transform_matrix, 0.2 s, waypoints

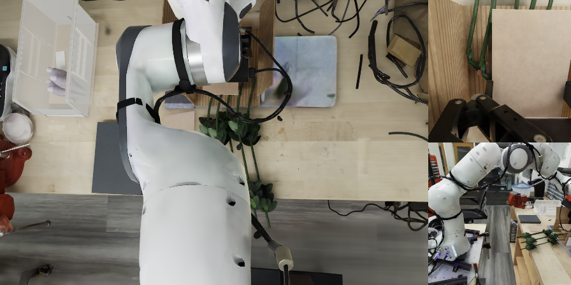R 751 96 99, 0 0 -100, 3 100 0, 80. Camera 469 -8 865, 12 15 -98, 2 -99 -15
matrix: -0.999 0.035 0.004 0.751 0.035 0.999 -0.002 0.096 -0.004 -0.001 -1.000 0.099; gripper: 0.080

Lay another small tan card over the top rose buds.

matrix: -0.999 0.034 0.004 0.751 0.034 0.999 -0.003 0.096 -0.004 -0.003 -1.000 0.099; gripper: 0.088
